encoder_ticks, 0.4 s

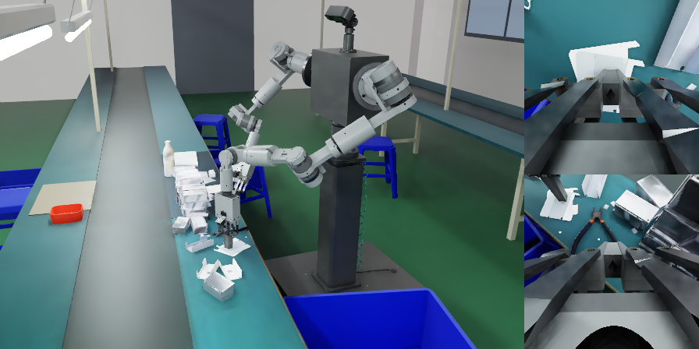R joints 127 -72 -133 -104 24 79 35, 401 -118 94, 47 33 -82, 58 -82 0, 0. L joints 31 96 -25 -45 -53 78 -93, 483 121 19, 0 0 -100, 52 -86 0, 0. Camera 924 1745 915, -31 -89 -34, -94 33 0
3491,1231,531,864,2322,2951,2446,0,2403,3135,1762,1537,1445,2934,989,0

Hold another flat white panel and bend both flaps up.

3491,1231,531,864,2322,2951,2446,0,2396,3131,1781,1540,1426,2925,985,0
